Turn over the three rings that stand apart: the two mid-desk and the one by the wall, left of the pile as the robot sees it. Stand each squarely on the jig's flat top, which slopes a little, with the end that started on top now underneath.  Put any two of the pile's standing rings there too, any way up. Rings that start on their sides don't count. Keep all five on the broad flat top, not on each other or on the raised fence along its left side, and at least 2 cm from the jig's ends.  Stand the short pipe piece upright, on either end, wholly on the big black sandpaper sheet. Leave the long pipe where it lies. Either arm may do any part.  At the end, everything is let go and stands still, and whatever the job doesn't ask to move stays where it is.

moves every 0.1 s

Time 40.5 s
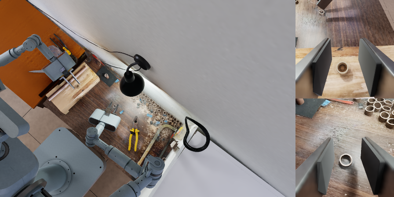C579 R452832308527565571593500464033e503752211 L400809331548565442428492431033e287785342

R500503500 L502492499e509503495
R500503499501500499500 L502492499
R500503500 L501494500
R499503500 L501495500
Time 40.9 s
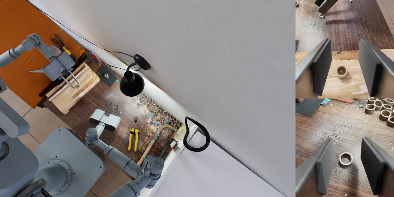C579 R452833308528564572593500464033e503753211 L401806331548565442428492431033e289786342

L501495500
R500501500 L501495500
R500502500 L501496500
R500502500 L501496500
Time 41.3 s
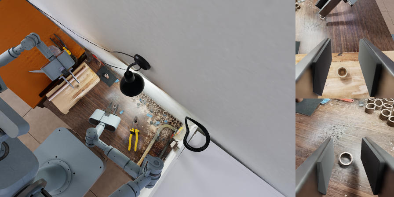C579 R452834308528564572593500464033e502754211 L401804331548565442428492431033e289785343

L501496500e507503495
R500501500 L501497500e508504494
R500501500 L501497499
R500502499 L501498500
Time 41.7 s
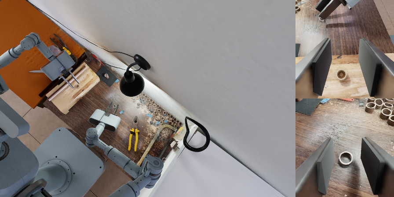C579 R452834308528564572593500464033e502754211 L401803330548565442428492431033e291786341

L500498500
L500498500
R500501500 L501498500
L501497500
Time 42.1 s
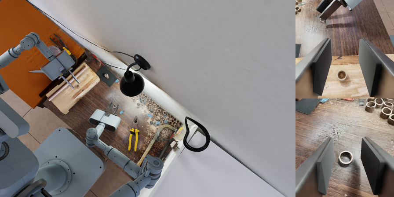C579 R452834307528564572593500464033e502754211 L402802330548565442428492431033e292786341

R500501500 L500498500
R500501500 L500498500e507503494
R500502500 L501498500e508503494
L502497500
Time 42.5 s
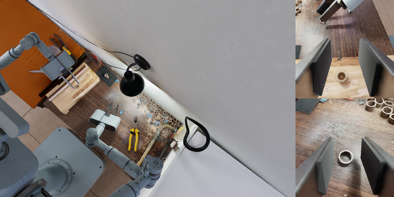C579 R452835307528564572593500464033e502754211 L402801330548565442428492431033e293787340

L500498500
L500498500
hold
hold
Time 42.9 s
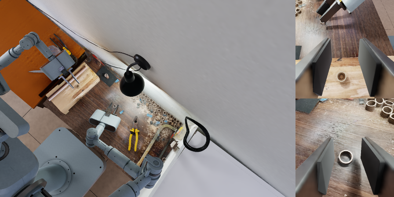C579 R452835307528564572593500464033e502754211 L402800330548565442428492431033e294786341

hold
hold
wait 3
R500504501
R500508502
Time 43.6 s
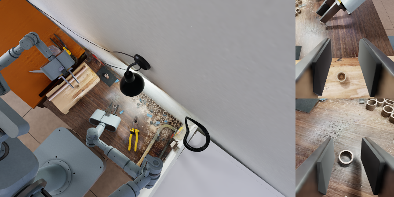C579 R452836308528564572593500464033e502755211 L402800330548565442428492431033e294787340

R500508502
R500508503
R500505502499500500478
R499501500499500500479
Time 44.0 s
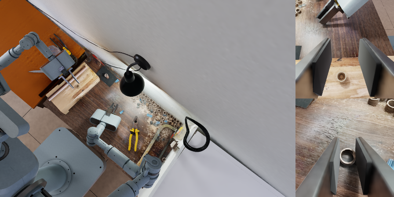C579 R452839309528564571593500464019e500756211 L402800330548565442428492431033e294787340

R500499500500500499494
R500500500500500500494
R500500500500500500494
R501494500500500500504
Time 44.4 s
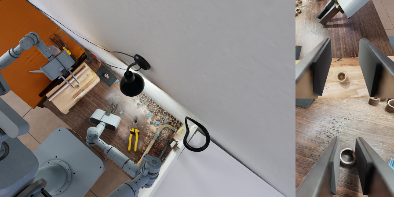C579 R451839308528565571593500464019e500756211 L402800330548565442428492431033e294787340

R500488500
R500488501
R500488501
R500487500
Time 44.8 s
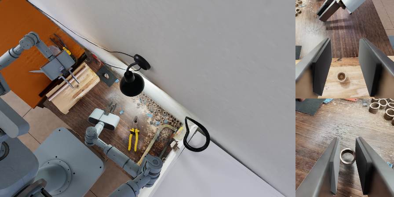C579 R451833309527565571594500465019e502754212 L402800330548565442428492431033e294787340

R500486500
R501486500
R500490501
R500490501
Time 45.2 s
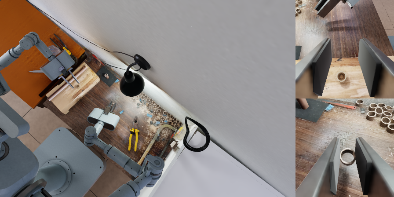C579 R451828309527565571594500465019e503752212 L402800330548565442428492431033e294787340

R500487500
R500491500
R500497500
hold
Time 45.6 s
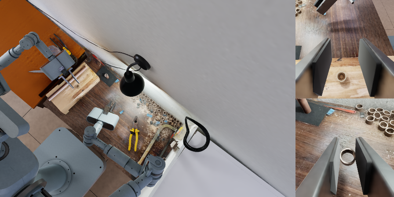C579 R451825309527565571594500465019e504750213 L402800330548565442428492431033e294787340

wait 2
R499499500499501503500 L502501498503502498500
R498498500498501506500 L503501496505505495500
R498496500497502510500 L504501493507508491500
R497494499496504512500 L506502491509510489500
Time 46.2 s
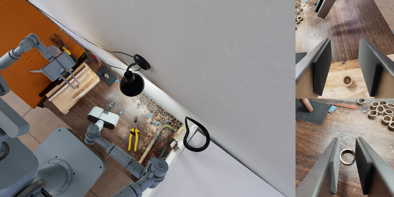C579 R450824308521570568592509462019e506748211 L404800328550565443422506438033e293787339

R497493499496504513500 L506502490510510489500
R496494499496504514500 L506502490510510489500
R497494499496505514500 L506502490509510489500e501505491
R496494499496504515500 L506502491509510489500e501505491
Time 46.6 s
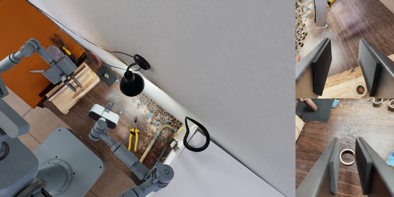C579 R447822307508578562586526455019e510745208 L407801324553565445416529453033e293789337

R497494499496504514500 L506502490510510489500
R498494499496504514500 L506502490510510489500
R496494499496504514500 L506502490509511489500
R497494499495504514500 L506502490509511489500
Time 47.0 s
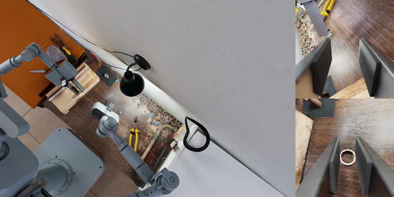C579 R444819307494582557575541449019e513743203 L410801320556563446418550473033e292790335

R495494499495504515500 L506502490510510489500
R497494499496504514500 L505502490510510489500
R495494498495504515500 L506502491509510488500
R496494499495505515500 L506502491509510488500
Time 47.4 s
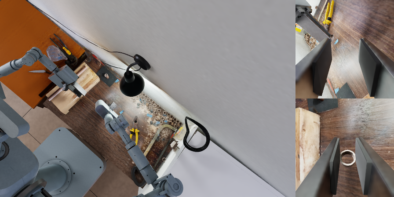C579 R442816306478583552561553441019e516742199 L413802316559560446426567494033e290790334

R496494499495505515500 L506502490510510489500
R496494499495504516500 L506502490510510489500
R496494499496504516500 L506502490509510489500
R496495498495505515500 L505502491509510489500
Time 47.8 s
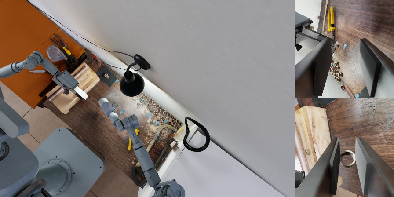C579 R439813306461579548543561434019e517743195 L415802311561557446440579516033e290791333

R498498499497503508500 L503501495506506494500
R498497500498502508500 L503502495505505495500
R495495499496503512500 L504501493507508492500
R498497499497503509500 L503501494506506494500
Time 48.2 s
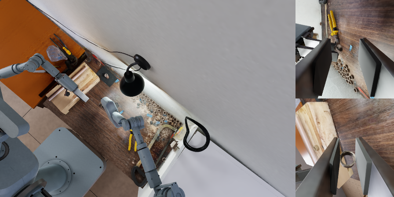C579 R438812306452575546532564430019e516745192 L417802309562556445450582528033e289791333

R498497499497502508500 L503502495505505494500
R496497499497502509500 L504501494506507492500
R497496500497503509500 L504501494506506493500
R498498499498502506500 L502501496504504496500
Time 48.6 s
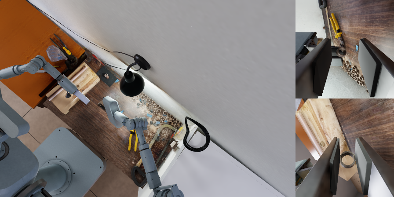C579 R436810306444569545520564426019e515748190 L419803306563554445463584540033e289791333

R498498499499501506500 L501501497503504497500
R498498499498502507500 L502501496504504495500
R498498500498502506500 L503501496504504495500
R498498499498501505500 L502501497504504496500
